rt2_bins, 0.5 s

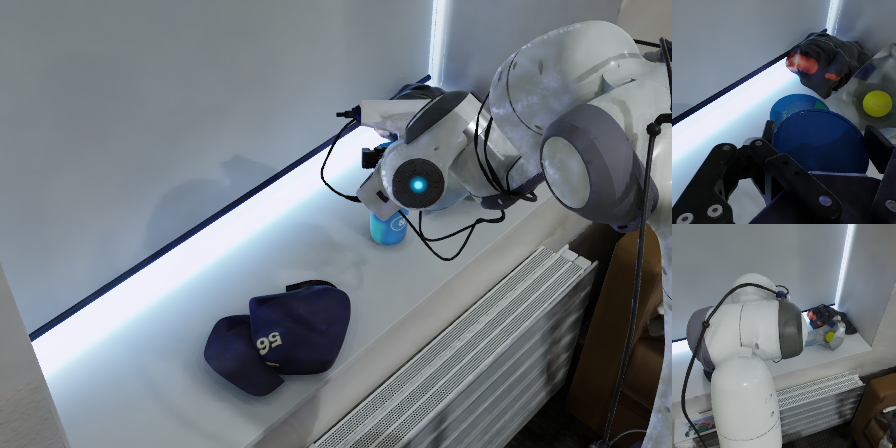R 715 -126 244, 72 -49 -49, -56 -83 0, 77. Camera -168 588 1081, 63 -41 -66, -55 -84 0

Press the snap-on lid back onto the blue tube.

0 149 115 123 128 128 128 149
